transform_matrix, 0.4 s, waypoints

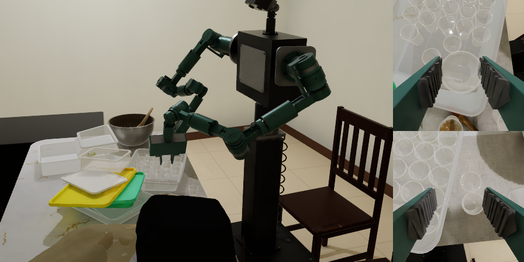R 334 -258 104, 54 -12 -83, -22 -98 0, 55. L 440 27 128, -9 -54 -84, -99 16 1, 41. Camera 902 1676 888, -32 -88 -34, -94 34 0
right matrix: 0.812 -0.222 0.539 0.334 -0.186 -0.975 -0.121 -0.258 0.553 -0.002 -0.833 0.104; gripper: 0.055
left matrix: -0.129 -0.987 -0.091 0.440 -0.826 0.158 -0.541 0.027 0.548 0.005 -0.836 0.128; gripper: 0.041

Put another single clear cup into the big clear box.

right matrix: 0.811 -0.226 0.540 0.330 -0.187 -0.974 -0.126 -0.270 0.554 0.001 -0.832 0.100
left matrix: -0.151 -0.984 -0.098 0.441 -0.823 0.180 -0.539 0.013 0.548 -0.001 -0.837 0.122; gripper: 0.039
